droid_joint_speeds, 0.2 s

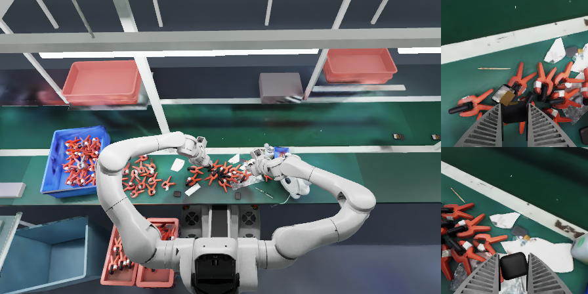R joints 18 -77 -118 -131 109 -41 -32, 495 -173 108, 44 24 -87, 51 -86 2, 41. L joints -34 36 134 -106 -159 32 35, 493 69 117, 16 -19 -97, -27 -95 14, 36. Camera -85 -25 1367, 49 1 -87, 0 -100 -1

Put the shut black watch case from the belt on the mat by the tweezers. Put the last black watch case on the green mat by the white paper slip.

[-0.01, -0.26, -0.09, -0.39, 0.09, 0.08, -0.31, 0.69, 0.04, 0.00, -0.03, 0.23, 0.15, 0.60, -0.34, 0.72]
